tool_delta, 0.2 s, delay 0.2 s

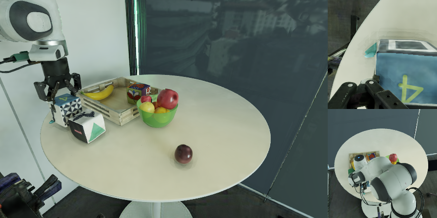R -343 307 561, 0 100 -3, 52 2 85, 71. Camera 387, 2 49 87, 100 -3 0

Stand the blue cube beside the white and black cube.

R503498519498501503460
